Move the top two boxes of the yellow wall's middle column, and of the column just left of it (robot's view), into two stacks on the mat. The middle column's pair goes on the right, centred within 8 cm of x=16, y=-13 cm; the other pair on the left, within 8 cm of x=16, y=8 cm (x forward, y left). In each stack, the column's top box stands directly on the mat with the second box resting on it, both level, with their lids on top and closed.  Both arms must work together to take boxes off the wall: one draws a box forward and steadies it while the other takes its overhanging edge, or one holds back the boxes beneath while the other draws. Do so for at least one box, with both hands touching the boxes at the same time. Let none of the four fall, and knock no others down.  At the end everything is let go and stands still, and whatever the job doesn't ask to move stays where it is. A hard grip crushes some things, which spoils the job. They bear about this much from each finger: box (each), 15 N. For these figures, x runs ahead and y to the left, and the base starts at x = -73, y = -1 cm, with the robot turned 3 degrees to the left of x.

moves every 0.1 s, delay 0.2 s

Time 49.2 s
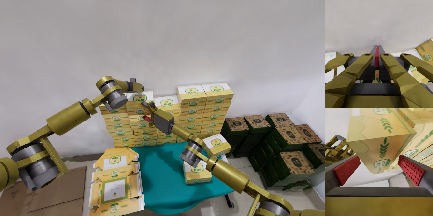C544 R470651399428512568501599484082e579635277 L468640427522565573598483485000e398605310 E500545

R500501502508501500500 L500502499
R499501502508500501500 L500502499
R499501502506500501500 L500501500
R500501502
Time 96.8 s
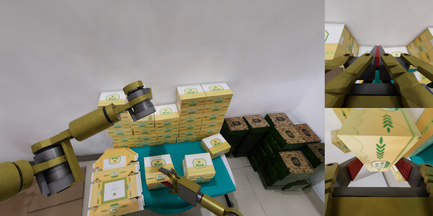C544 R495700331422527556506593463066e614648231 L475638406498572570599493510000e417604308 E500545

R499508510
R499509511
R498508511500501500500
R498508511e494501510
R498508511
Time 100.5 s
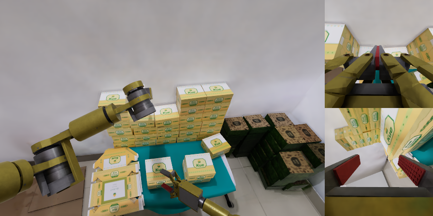C544 R495694326422526557505593463082e613647221 L475638406498572570599493510000e417604308 E500545

hold
R501498495 L500497496500500500540
R501494490 L501493491500500500540
R501494488 L502492490500500500540
R501496492 L501495493500500500540
R501496492 L501495493500500500540
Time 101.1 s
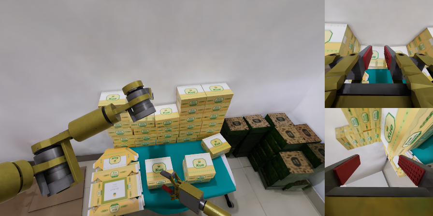C544 R495692323422526557505593464082e613646218 L475636404498572570599494510034e417604308 E500545

R501494489 L501493490500500500531
R502494488 L502492490500500500515
R501497492 L501495494
R501496492 L502495493
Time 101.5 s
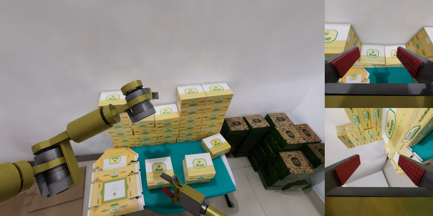C544 R496690319422526557505593464082e613645213 L474633400497572570599494510080e417604308 E500545

R501494489 L502493490
R501494488 L502492490
R501496492 L501495493
R501499497 L501498498
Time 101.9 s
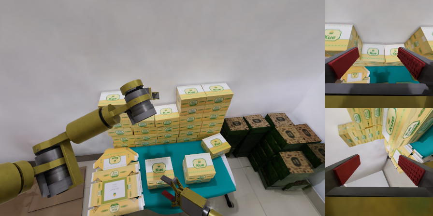C544 R496687315422526557504593464082e613644209 L475631396497572570599495510082e418604308 E500545

L500500500
hold
hold
hold
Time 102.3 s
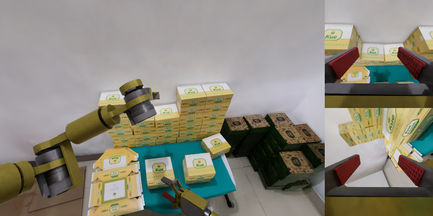C544 R496686313422526557504593463082e613643207 L475630395497572570599495510082e418604308 E500545

hold
hold
hold
hold
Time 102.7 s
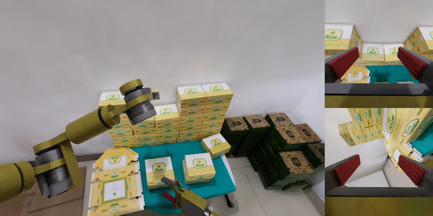C544 R496686313422526557504593463082e613643207 L475630395497572570599494510082e418604308 E500545

hold
hold
hold
hold
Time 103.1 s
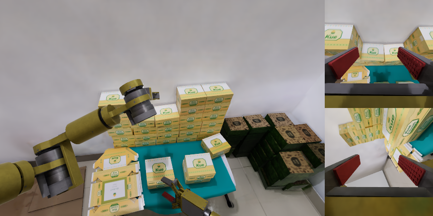C544 R496686313422526557504593463082e613643207 L475630395497572570599494510082e418604308 E500545

hold
hold
hold
hold
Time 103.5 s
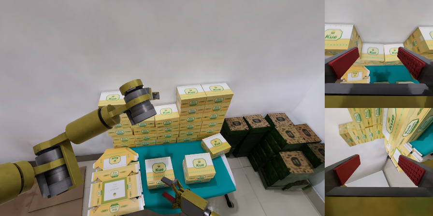C544 R496686313422526557504593463082e613643207 L475630395497572570599494510082e418604308 E500545

done
